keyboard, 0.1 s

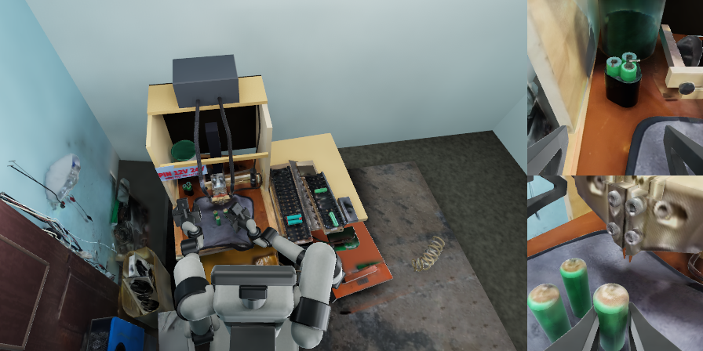R -137 1233 631, -78 29 56, 58 -1 81, 18. L -311 1199 650, -22 33 92, 97 0 24, 65. Camera 1291, 2 83 56, 100 -2 0

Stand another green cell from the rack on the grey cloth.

R> a2 f1 w1 x18
